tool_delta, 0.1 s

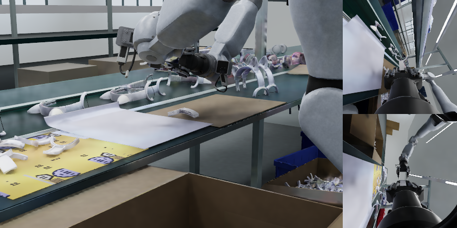R -8 124 1318, -50 -21 -84, 20 -97 12, 26. L -29 112 1278, 0 19 98, 22 -96 18, 44. Camera 323, 0 21 98, 100 0 0

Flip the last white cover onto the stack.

R500500500500500500489 L510499523494503496501
